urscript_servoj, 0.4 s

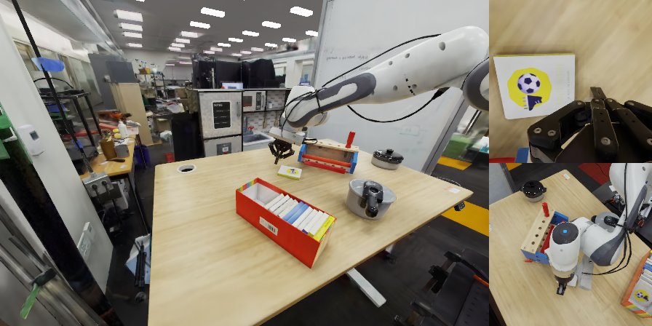R joints 9 49 -1 -70 8 130 57, 792 137 47, 17 12 -98, 79 58 21, 2. Camera 241 647 406, 77 -46 -45, -50 -86 2
servoj([0.1599, 0.8593, -0.0169, -1.2167, 0.1387, 2.2670, 0.9868])
rq_move(249)

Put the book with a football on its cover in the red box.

servoj([0.1728, 0.9351, -0.0186, -1.1668, 0.1388, 2.2966, 0.9975])
rq_move(250)
